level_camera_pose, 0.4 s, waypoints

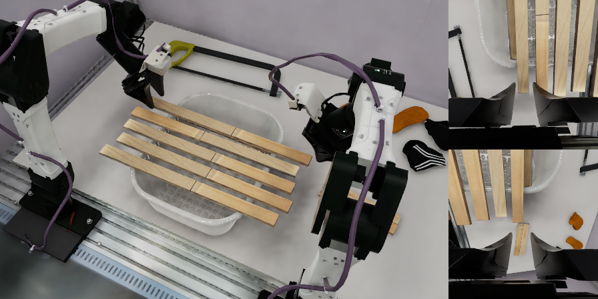R 215 718 584, -43 84 33, 43 -13 89, 38. L -168 744 769, 62 74 -26, -46 8 -89, 41. Camera 904, 0 78 63, 100 0 0
R554680396457584533543487589038 L458686442562574474454508411041

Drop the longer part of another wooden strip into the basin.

R526681409456586527544495590038 L458686442562574474454507411041
